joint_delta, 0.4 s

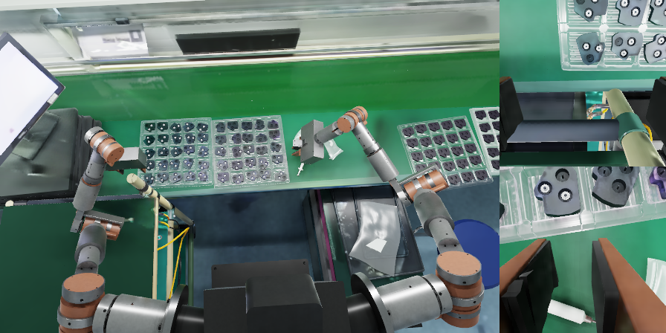R joints -49 68 64 -76 57 88 -50, 534 -164 63, 6 44 -90, 99 -12 1, 19. L joints -119 -66 104 -114 -42 130 -44, 462 450 155, 0 -2 -100, 0 -100 2, 72. Camera 54 42 1263, 33 -1 -94, -6 -100 -1

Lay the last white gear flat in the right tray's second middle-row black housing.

R511411501569621575190499 L503502499498501499501500
